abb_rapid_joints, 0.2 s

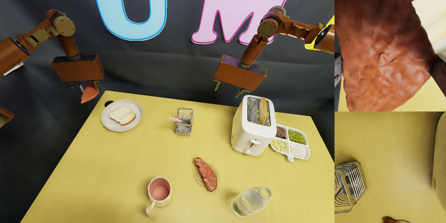R joints 24 49 12 -79 80 84 77, 798 -255 226, 19 7 -98, -36 -93 -13, 83. L joints -17 60 -32 -68 -73 106 -54, 815 331 225, -1 0 -100, 9 -100 -1, 60. Base. Head 0 50. Camera 295 -1 686, 65 0 -76, -1 -100 -1
T_ROB_R: MoveAbsJ [23.5,49.4,11.9,-79.3,80.1,83.7,77.1], vmax, fine, tool0;
T_ROB_R: g_MoveTo 83.2;
T_ROB_L: MoveAbsJ [-16.9,59.8,-32.5,-67.6,-72.6,106.0,-54.1], vmax, fine, tool0;
T_ROB_L: g_MoveTo 59.6;
Set_base [0.0,0.0,0.0];
Set_head [0.0,50.1];

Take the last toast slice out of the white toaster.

T_ROB_R: MoveAbsJ [26.4,40.3,5.3,-81.3,88.5,85.9,68.1], vmax, fine, tool0;
T_ROB_R: g_MoveTo 84.0;
T_ROB_L: g_MoveTo 49.2;
Set_base [0.0,0.0,-0.1];
